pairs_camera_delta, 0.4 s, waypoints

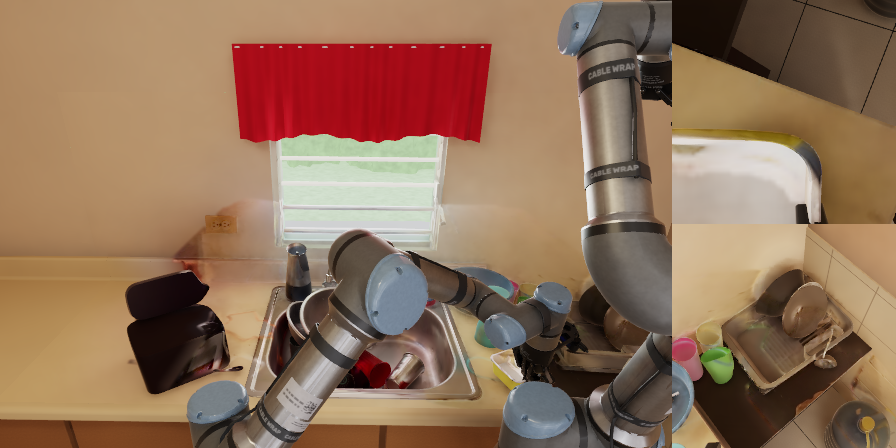R 644 -214 906, 38 58 72, 75 26 -61, 87. L 495 406 1133, 7 81 58, 35 53 -77, 4. Camera 875, 0 -92 -40

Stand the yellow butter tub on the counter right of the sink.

R: position x=+0 y=+0 z=+0 rotation rx=-0.1 ry=+0.1 rz=+0.0 grip=+1 | L: position x=-2 y=+6 z=+3 rotation rx=-0.1 ry=-0.1 rz=+0.2 grip=-4
